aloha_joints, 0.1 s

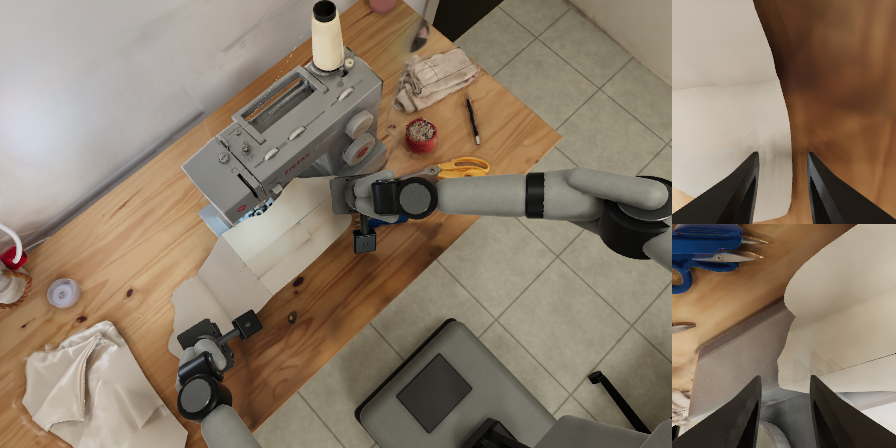R joints -62 16 -73 -63 -48 -3 -57, 594 -70 107, 41 -14 -90, 52 85 11, 31. L joints -40 33 -37 -52 -36 -10 -60, 549 332 20, 14 -4 -99, -98 15 -14, 31. Camera 374 163 962, 21 -19 -96, -66 -75 0
[-0.706, 0.578, -0.638, -0.907, -0.624, -0.175, -1.051, 0.35, -1.080, 0.282, -1.269, -1.105, -0.834, -0.058, -0.992, 0.35]

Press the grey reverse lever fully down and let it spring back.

[-0.706, 0.579, -0.639, -0.907, -0.624, -0.174, -1.051, 0.36, -1.080, 0.282, -1.270, -1.105, -0.834, -0.058, -0.992, 0.36]
